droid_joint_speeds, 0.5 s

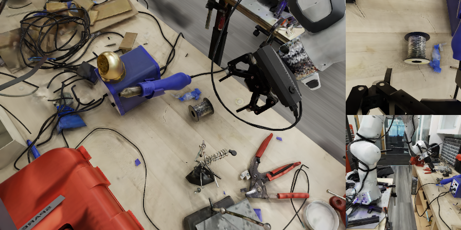R joints 42 26 -8 -117 -57 138 -95, 563 259 100, 47 -42 -77, -17 -91 39, 88. Camera 901 413 653, -30 -34 -89, -74 67 -1

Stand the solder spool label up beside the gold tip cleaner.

[0.02, 0.01, -0.02, 0.00, 0.01, 0.00, -0.01, 0.00]
